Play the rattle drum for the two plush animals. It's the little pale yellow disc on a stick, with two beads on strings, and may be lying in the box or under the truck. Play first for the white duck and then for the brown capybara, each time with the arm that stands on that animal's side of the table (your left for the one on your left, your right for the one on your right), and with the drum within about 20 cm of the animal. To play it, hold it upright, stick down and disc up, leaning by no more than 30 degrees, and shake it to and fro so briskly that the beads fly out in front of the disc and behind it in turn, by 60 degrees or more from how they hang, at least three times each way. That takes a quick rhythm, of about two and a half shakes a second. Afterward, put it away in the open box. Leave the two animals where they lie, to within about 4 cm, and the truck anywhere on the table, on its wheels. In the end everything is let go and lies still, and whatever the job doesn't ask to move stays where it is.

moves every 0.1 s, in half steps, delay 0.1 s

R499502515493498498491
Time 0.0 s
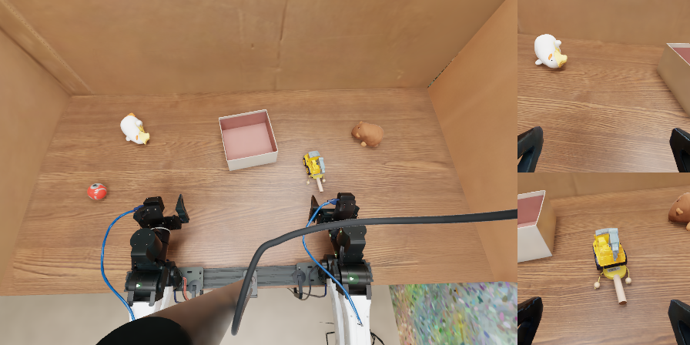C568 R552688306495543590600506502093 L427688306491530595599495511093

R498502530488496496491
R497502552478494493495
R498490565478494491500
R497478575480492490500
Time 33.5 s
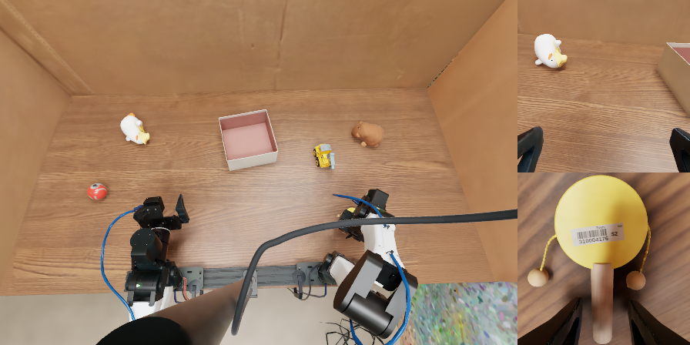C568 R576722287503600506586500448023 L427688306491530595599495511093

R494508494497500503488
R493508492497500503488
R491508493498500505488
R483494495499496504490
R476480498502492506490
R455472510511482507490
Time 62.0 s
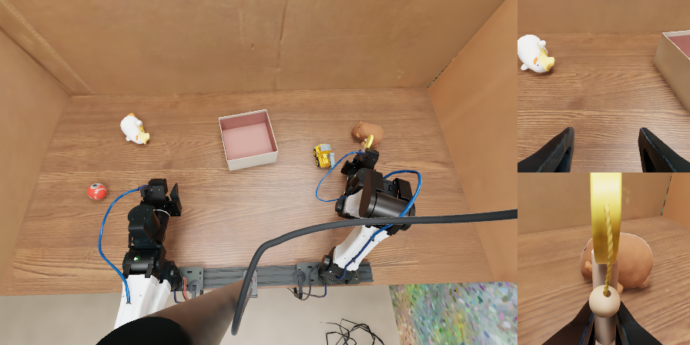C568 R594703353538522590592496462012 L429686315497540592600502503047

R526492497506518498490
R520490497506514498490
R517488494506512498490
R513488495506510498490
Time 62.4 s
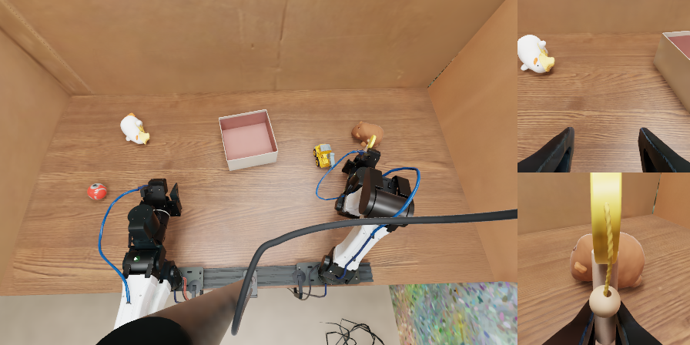C568 R596703354542521588591496458012 L429686315497540592600502503047

R511488496506508498490
R509488495506506498490
R509486495506506498490
R509492495504506499490
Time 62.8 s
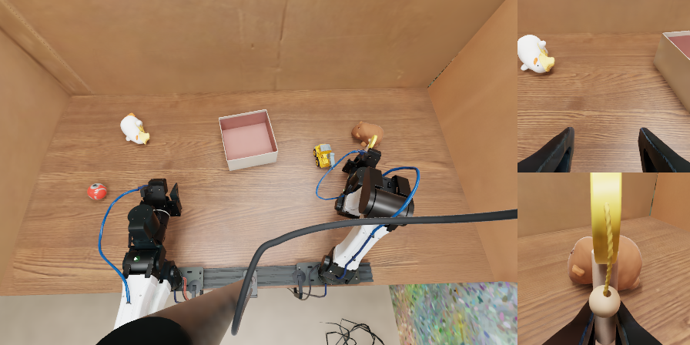C568 R596702354544519588590497456012 L429686315497540592600502503047

R507496495
R503498497
hold
hold
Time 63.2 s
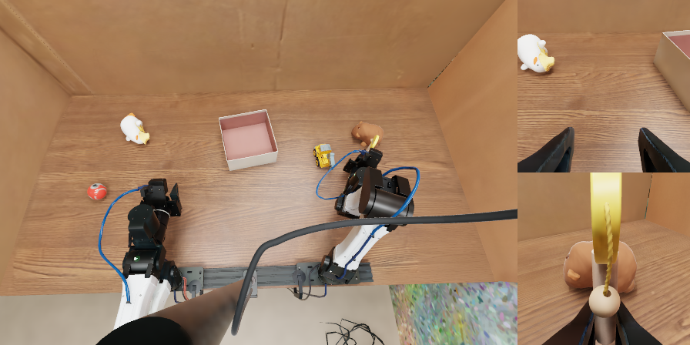C568 R597701353545518587589497454012 L429686315497540591600502503047

hold
hold
R497504499
hold
R499504498
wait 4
R523502487501482504490
R549502476503466508490
R514502491499484503490
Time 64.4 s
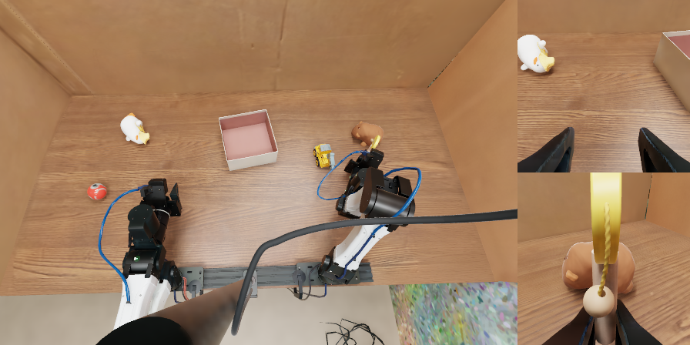C568 R603701351543518588590499456012 L429686315497540591600502503047

R449502518496504495490
R455502518497490499490
R528500484501480502490
R534500482500496500490
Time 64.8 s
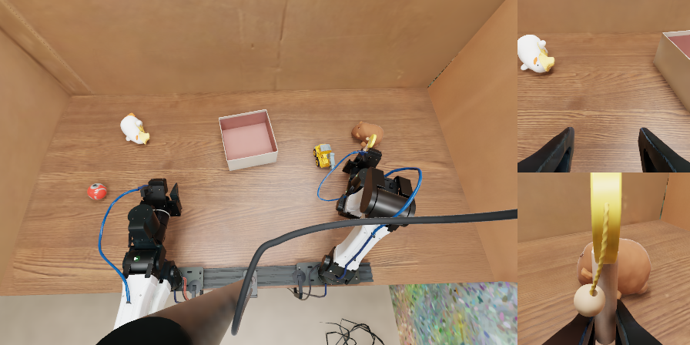C568 R598702353538518591592499462012 L429686315497540591600502503047

R467500510497504497490
R409502537495512493490
R476500509499502496490
R553498477501490504490
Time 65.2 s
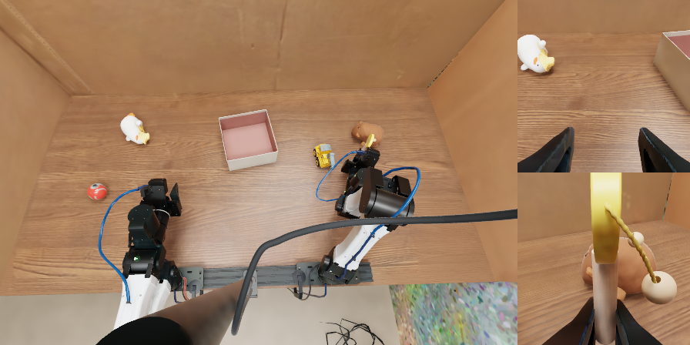C568 R592702355536518592593498464012 L429686315497540591600502503047

R543500483500506500490
R468500511496516495490
R466500512497502497490
R536500483501494502490
